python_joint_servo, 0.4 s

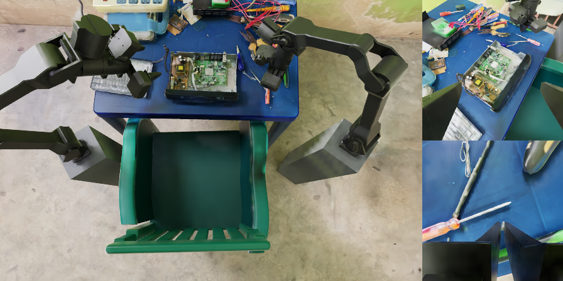R joints -7 114 81 -57 0 -18, 261 -223 27, -1 0 -100, 88 -47 -1, 3. L joints 1 71 73 -44 1 1, 186 173 268, 38 -64 -67, -86 -51 -1, 86. Camera -176 10 897, 22 0 -98, -2 -100 -1
right.servo_j([-0.115, 1.993, 1.412, -0.996, -0.007, -0.319])
right.gripper.move(0.003)
left.servo_j([0.013, 1.240, 1.272, -0.767, 0.013, 0.024])
left.gripper.move(0.086)

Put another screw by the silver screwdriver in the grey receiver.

right.servo_j([0.093, 2.120, 1.752, -1.020, -0.101, -0.450])
right.gripper.move(0.002)
